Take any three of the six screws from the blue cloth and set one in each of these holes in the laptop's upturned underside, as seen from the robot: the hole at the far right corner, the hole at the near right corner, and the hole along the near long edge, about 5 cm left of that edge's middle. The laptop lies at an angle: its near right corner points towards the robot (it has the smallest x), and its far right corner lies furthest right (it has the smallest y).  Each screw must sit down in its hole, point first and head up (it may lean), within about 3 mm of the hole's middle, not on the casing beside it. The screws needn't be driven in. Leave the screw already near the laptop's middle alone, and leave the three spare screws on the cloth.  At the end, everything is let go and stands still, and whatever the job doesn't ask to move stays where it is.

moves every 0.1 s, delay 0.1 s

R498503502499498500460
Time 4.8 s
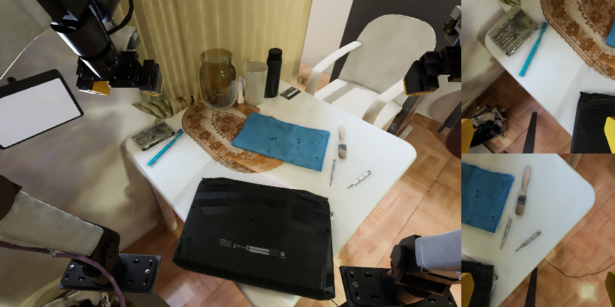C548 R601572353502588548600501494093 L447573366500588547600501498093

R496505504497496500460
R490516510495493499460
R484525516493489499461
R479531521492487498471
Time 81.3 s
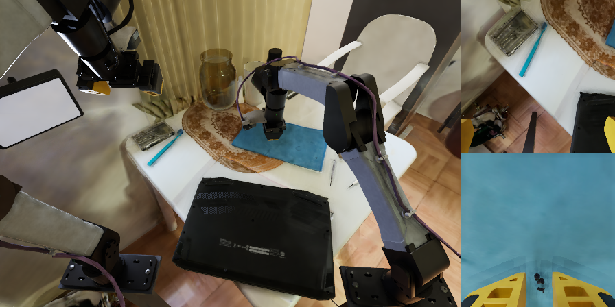C548 R534645401498600503494497600015 L448573366500588547600501498093

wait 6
R499500500
hold
R500500500
R500501500
hold
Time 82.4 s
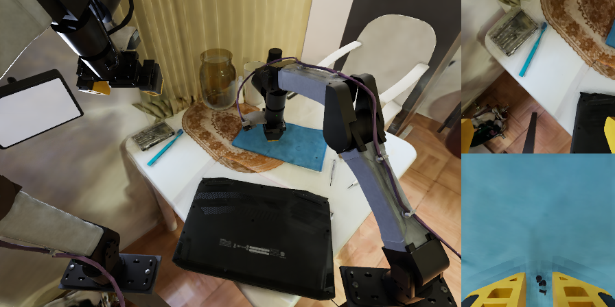C548 R534646400498600503494497600015 L448573366500588547600501498093

hold
R500500500
hold
hold
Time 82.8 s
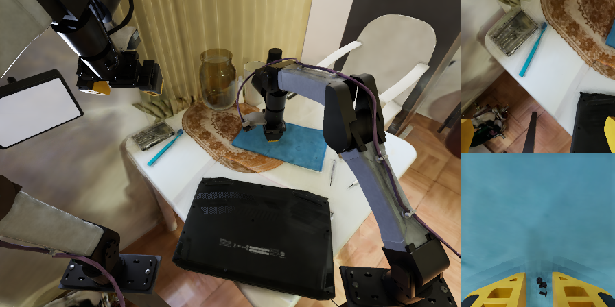C548 R535646400498600503494497600015 L448573366500588547600501498093

R500499501
hold
R500499501
R499500500
hold
hold
R500500500
R500501500
hold
R500500500
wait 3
R500500500500500500495
R500500500500500500495
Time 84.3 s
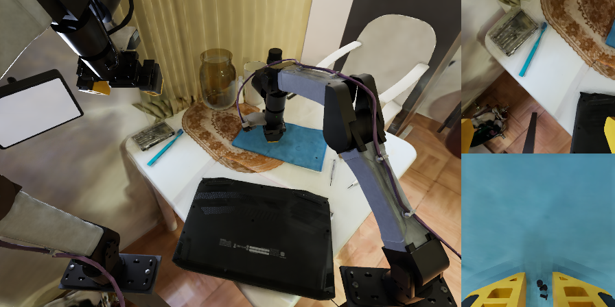C548 R534647400498600503494497600014 L448573366500588547600501498093

R500500500500500500495
R500500500500500500495
R500500500500500500495
hold
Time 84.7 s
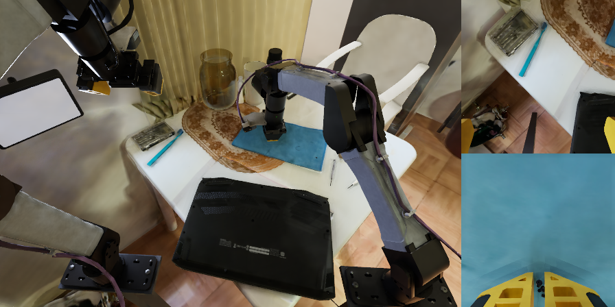C548 R535647400498600503494497600003 L448573366500588547600501498093

hold
hold
R500500500500500500506
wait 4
R500495500
R500491500
R500483500
R500476500
R501469499499500501500
R503468497497500501500
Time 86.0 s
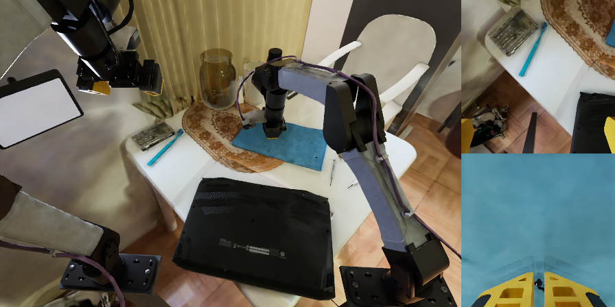C548 R534643401497600504494496600003 L448573366500588547600501498093

R513470488492500505500
R521474479487499508500
R531482469483499511500
R536476465485499514500
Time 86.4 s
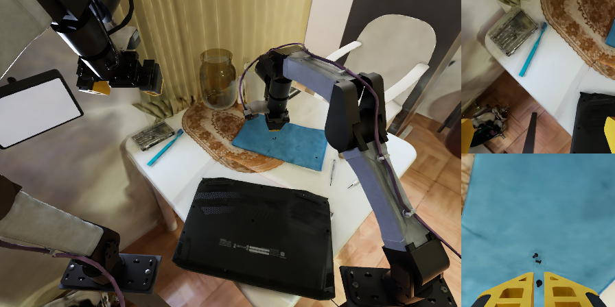C548 R537637400494600500496499600003 L448573366500588547600501498093

R531470465489498517500
R523467466493498519500
R518471468496497521500
R516478470497497521500
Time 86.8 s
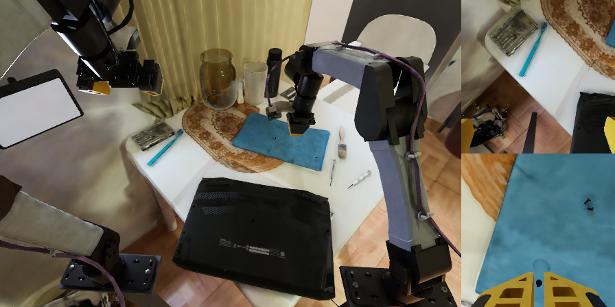C548 R551633389483598486499514599003 L448573366500588547600501498093

R515482470498498521500
R514483470500499522500
R512483469501499522500
R510482468503499522500
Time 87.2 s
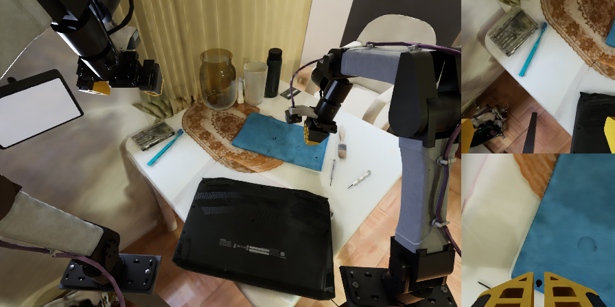C548 R559631377468593481499520598003 L448573366500588547600501498093

R508483468504500522500
R507484467504500522500
R505485467505501523500
R504487466506502523500
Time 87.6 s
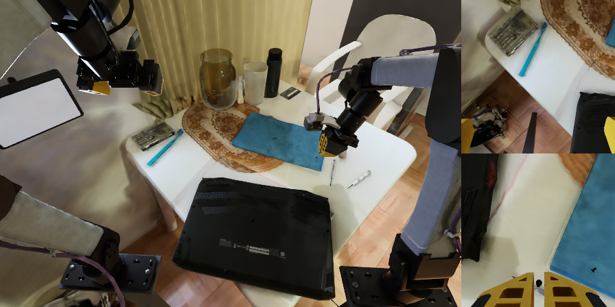C548 R565630364454587481500521598003 L448573366500588547600501498093

R502488468507502522500
R499489467509503523500
R498490467510504523500
R496490472510504521500
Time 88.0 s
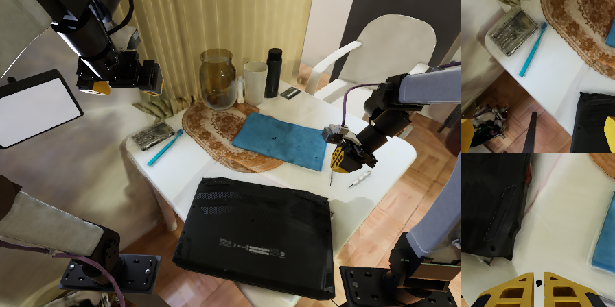C548 R569630351439578486503520598003 L448573366500588547600501498093

R495492477511504521500
R494494481512505520500
R494496480511505519500
R494492490510503515500
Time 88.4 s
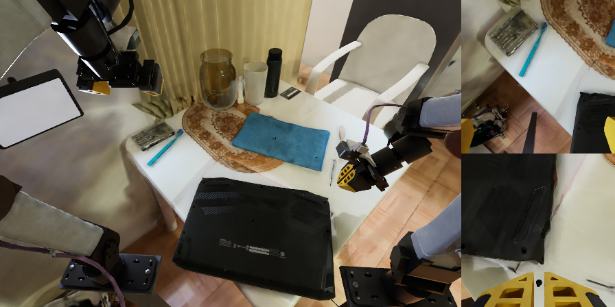C548 R570632340427568494507516598003 L448573366500588547600501498093

R493492496511503513500
R493494498511503513500
R494496495509504512500
R495495497509504511500
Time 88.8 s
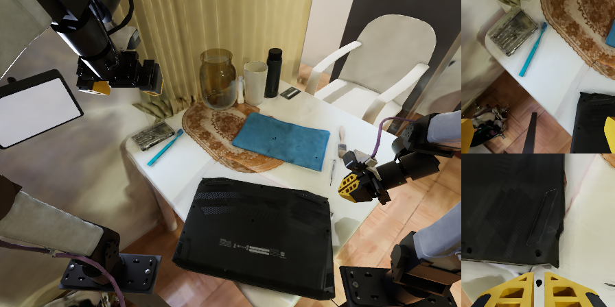C548 R569634335422562501510511599003 L448573366500588547600501498093

R495493500508503510500
R496493502508503509500
R496495503507503509500
R496497503506503509500
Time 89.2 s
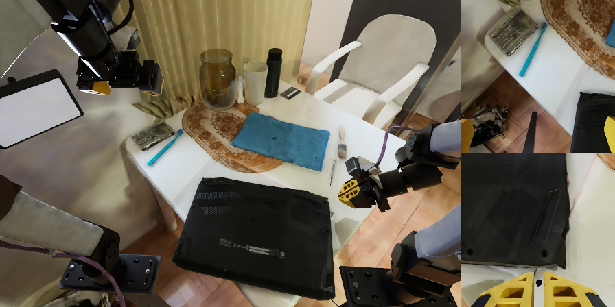C548 R569636334419559505512508599003 L448573366500588547600501498093

R496498502506503509500
R496496503504502508500
R496494503503501507500
R495493503502501507500
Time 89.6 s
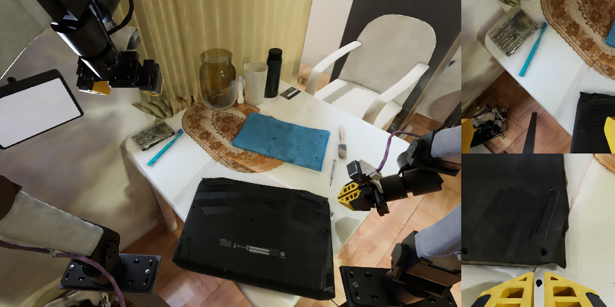C548 R569638333418557509514504599003 L448573366500588547600501498093

R495493502502501507500
R495493502501501507500
R495492501501501507500
R496493501500501506500
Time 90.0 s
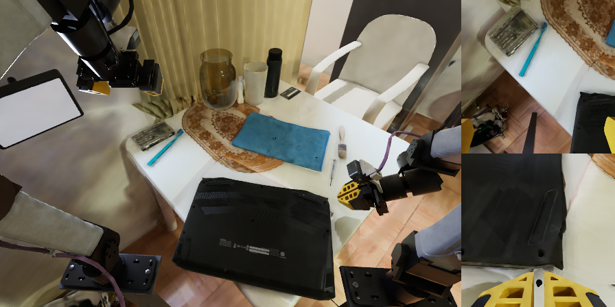C548 R569637334417556510514502599003 L448573366500588547600501498093

R497494500499501505500
R498496499498501503500
R499497499
R500498499
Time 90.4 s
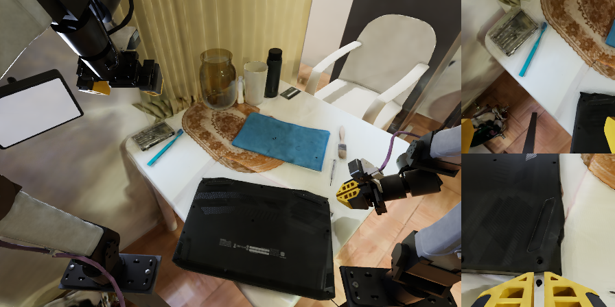C548 R568636334415552511514502599003 L448573366500588547600501498093

hold
hold
hold
hold
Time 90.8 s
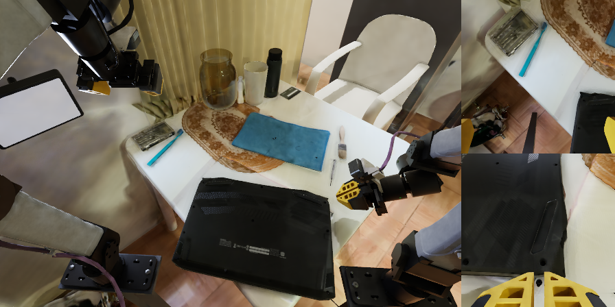C548 R567636334415551510514504599003 L448573366500588547600501498093

R501500502
hold
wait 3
R497501501
R493503502
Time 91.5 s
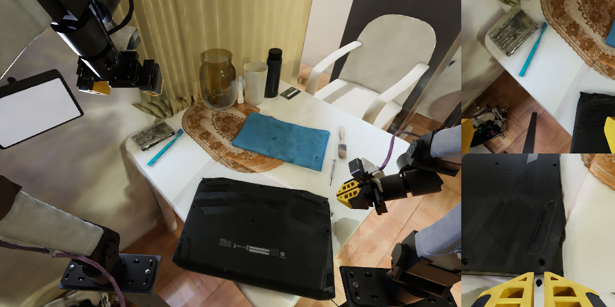C548 R568636334415551511514504599003 L448573366500588547600501498093

R491504503
R489504504
R489504503
R489504502
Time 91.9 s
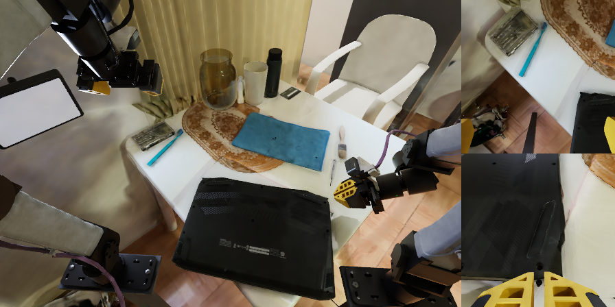C548 R566637335415552509514506599003 L448573366500588547600501498093

R490503502503501501500
R490503502504501501500
R491503502504500501500
R492502502504500500500
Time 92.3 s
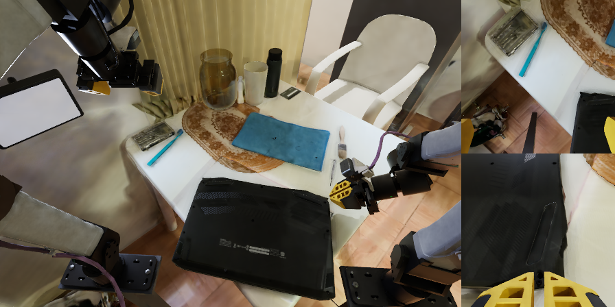C548 R564638335415552509515507599003 L448573366500588547600501498093

R494501503504500500500
R495502501503500501500
R495501501504500501500
R495502500503500501500
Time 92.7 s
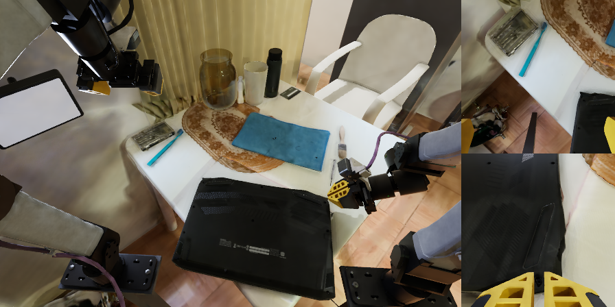C548 R563638336416553510515506599003 L448573366500588547600501498093

R495502499503499501500
R495502499503499501500
R495502498503499501500
R495503498503499501500
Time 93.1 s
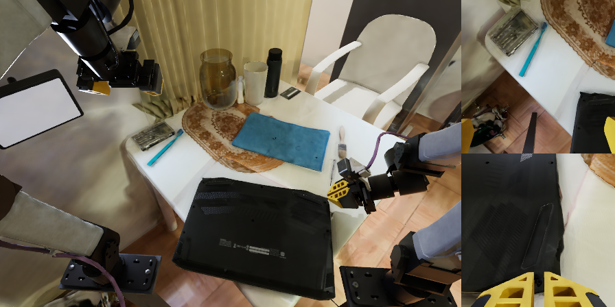C548 R563639336416553511516505599003 L448573366500588547600501498093

R495503498
R495502498
R495502498
R495502498
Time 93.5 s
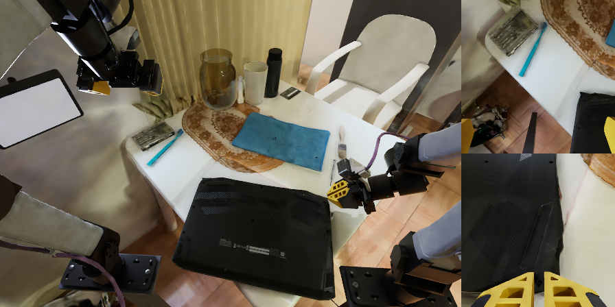C548 R563639336416553511516505599003 L448573366500588547600501498093

R496501499
hold
hold
hold
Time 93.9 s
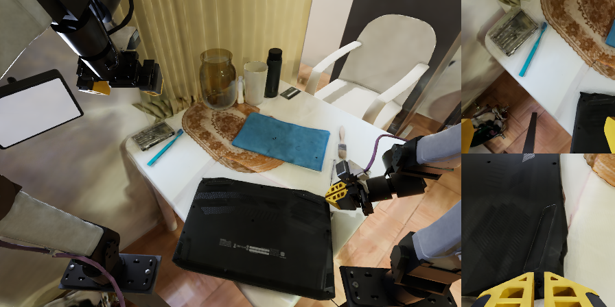C548 R562640336415552511515504599003 L448573366500588547600501498093

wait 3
R500500499
R500501499
hold
R500501500
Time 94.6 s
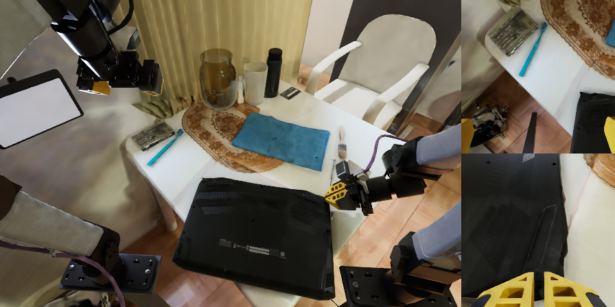C548 R562640336415552511515503599003 L448573366500588547600501498093

hold
hold
hold
hold
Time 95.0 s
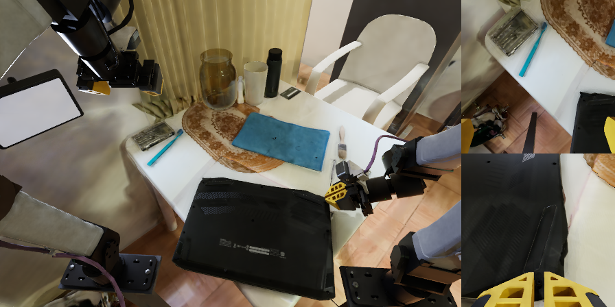C548 R562640336415552511515503599003 L448573366500588547600501498093

R500501500
hold
R500501499
R500502499
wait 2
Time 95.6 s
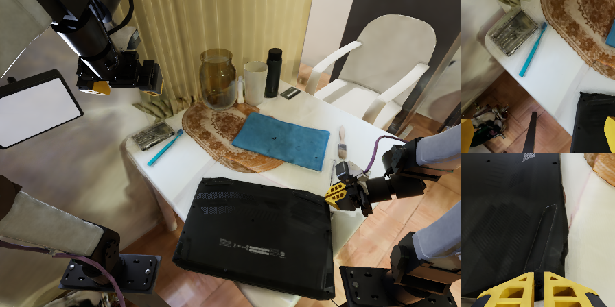C548 R562640336415552511515503599003 L448573366500588547600501498093

R500502500
hold
R500502500
R500502500
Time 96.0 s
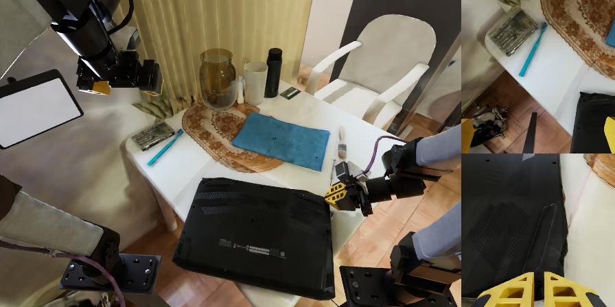C548 R562640336415552512515502599003 L448573366500588547600501498093

R500502500
R500503499
R500503499
R500502499
R500502500
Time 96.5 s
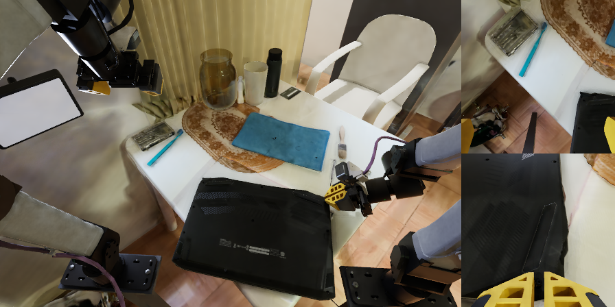C548 R562641336415552511515503599003 L448573366500588547600501498093

hold
hold
R500501499
hold
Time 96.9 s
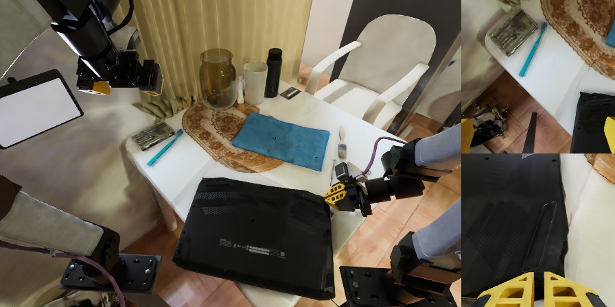C548 R562641336415552511515503599003 L448573366500588547600501498093

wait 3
R500500500500500500514
R500500500500500500506
hold
hold
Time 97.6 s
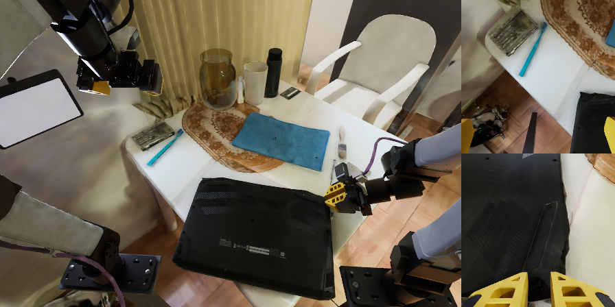C548 R562641336415552511515503599010 L448573366500588547600501498093

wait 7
R500494500
R500488500
R500477500
R500467501
